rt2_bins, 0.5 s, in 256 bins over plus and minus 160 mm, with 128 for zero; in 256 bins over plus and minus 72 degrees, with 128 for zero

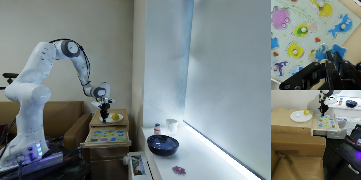R 543 73 77, -4 4 -100, 24 97 3, 11. Camera -204 -851 506, 79 60 -13, 61 -79 0

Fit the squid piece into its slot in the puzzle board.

0 111 42 88 124 128 59 254
